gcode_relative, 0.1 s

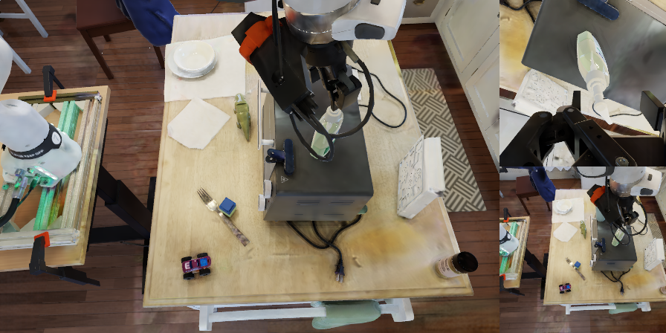R 709 -155 405, 23 11 -97, -38 93 1, 62. Camera 562 -500 832, 1 45 -89, 100 -8 -2

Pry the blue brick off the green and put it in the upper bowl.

G91 G1 X-24.7 Y-2.6 Z-11.5 A0.0 B1.2 C-3.9 S61.2
